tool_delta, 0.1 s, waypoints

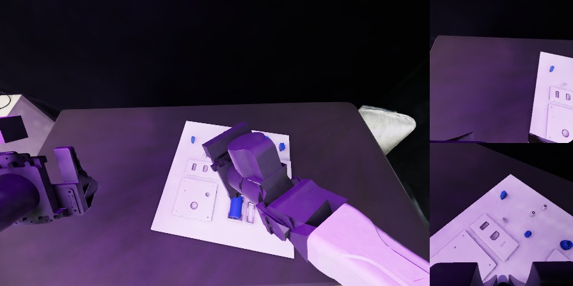R 31 446 170, -40 69 61, 83 -1 56, 14. L -254 323 100, -6 68 73, 100 0 8, 74. Camera 554, 0 85 52, 100 0 0

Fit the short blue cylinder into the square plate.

R505429505513489487486 L500500500500500500500
